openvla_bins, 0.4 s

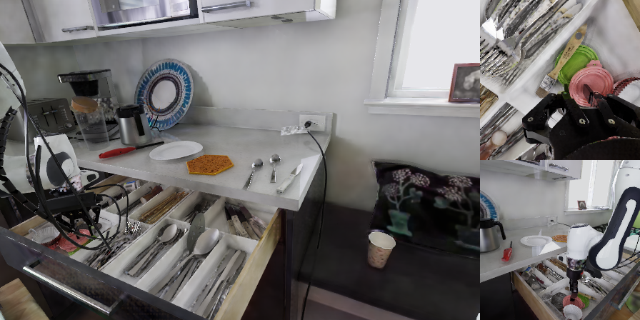R -518 244 860, 5 92 39, -94 18 -29, 37. Camera 399, -6 -92 -39

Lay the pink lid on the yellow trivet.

128 128 128 128 128 128 103
